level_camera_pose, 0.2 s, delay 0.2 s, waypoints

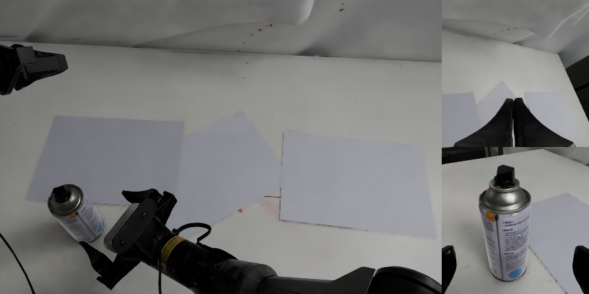R -181 606 240, -81 32 49, 52 1 85, 97. L -238 416 406, 68 45 58, 70 -63 -33, 0. Camera 725, 0 85 53, 100 0 0
R455651310419532549552501585097 L440604351568545558570437467000

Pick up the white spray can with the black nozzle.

R450653311418531548551500586097 L440602350572541556566434464000
